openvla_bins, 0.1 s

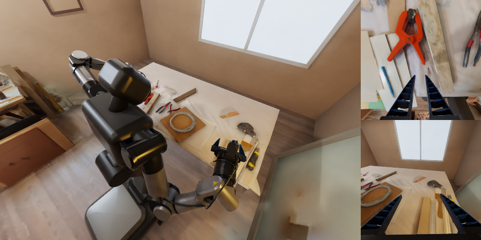R 258 125 695, 38 -52 77, 92 27 -27, 101. L -349 -181 1147, 9 55 83, 83 43 -37, 25. Camera 825, 0 -66 -76

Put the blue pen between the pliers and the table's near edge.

128 128 128 128 128 128 255 108 125 130 130 123 122 65
